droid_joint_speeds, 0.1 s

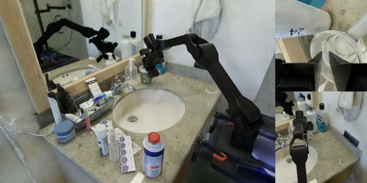R joints -24 143 122 -29 3 94, 578 -266 96, 56 -32 -76, -66 38 -65, 14. Camera 63 551 496, 50 -71 -51, -82 -57 0

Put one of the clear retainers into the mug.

[0.01, -0.25, -0.23, -0.01, 0.01, 0.01, 0.82]
